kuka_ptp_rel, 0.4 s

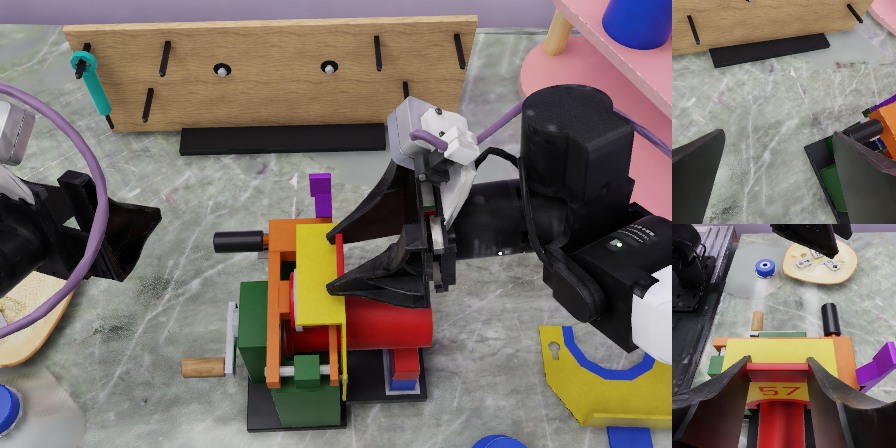R joints 27 82 51 12 -65 -16, 253 -9 232, -5 99 -14, 100 5 -1, 44. L joints -7 55 33 5 19 -10, 322 205 205, 86 -43 -27, -37 -89 26, 87. Camera 5 -10 706, 51 1 -86, 1 -100 -1

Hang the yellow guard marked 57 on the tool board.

R: PTP_REL {A1 -0.32, A2 -0.18, A3 0.33, A4 -1.87, A5 -2.67, A6 -0.55}
R: GRIP(31.5)
